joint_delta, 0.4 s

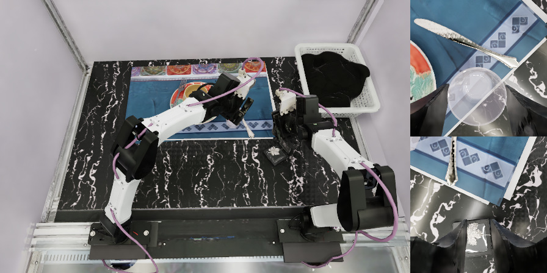R joints 6 77 45 -15 -15 -13, 330 -234 108, 63 33 -71, 43 -90 -3, 26. L joints -44 122 100 -23 0 0, 397 -86 130, 51 -50 -69, -70 -71 0, 63. Camera -196 4 982, 50 2 -87, -1 -100 -3

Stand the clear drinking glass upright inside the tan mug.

R574626591563581565499 L557493593405503503489
